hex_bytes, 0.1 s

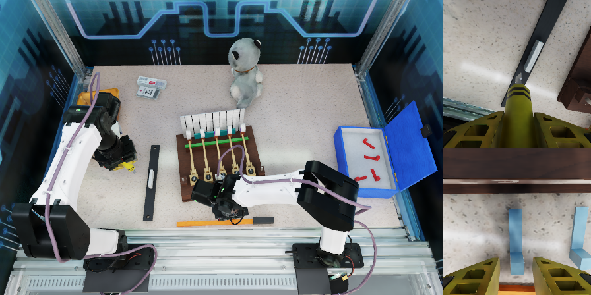R 25 938 309, 3 98 18, 99 -5 15, 23. L -273 778 398, 8 99 7, 91 -10 40, 21. Camera 956, 0 87 50, 100 0 0

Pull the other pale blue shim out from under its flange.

800800800800800800BEF7A88BA81380B800800FFF
